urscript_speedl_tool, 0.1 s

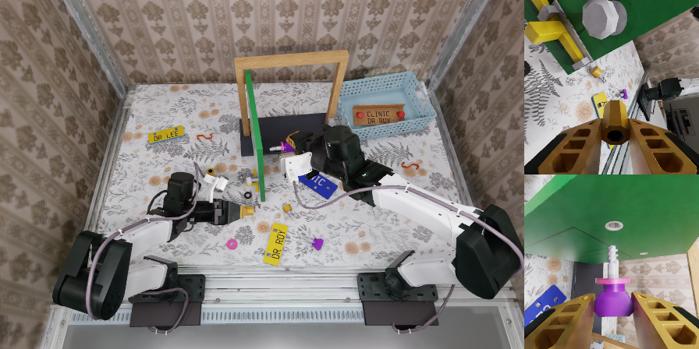R 53 725 493, -66 41 63, -6 -87 49, 33. L -82 850 367, 92 36 14, 39 -82 -41, 24. Camera 950, -3 87 49, 100 3 0

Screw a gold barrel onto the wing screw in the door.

speedl(in_tool([0.000, 0.000, 0.000, 0.00, 0.00, 0.00]), a=5) # right
rq_move(255) # right
speedl(in_tool([0.101, 0.049, -0.020, -0.29, 0.11, -0.65]), a=5) # left
rq_move(255) # left
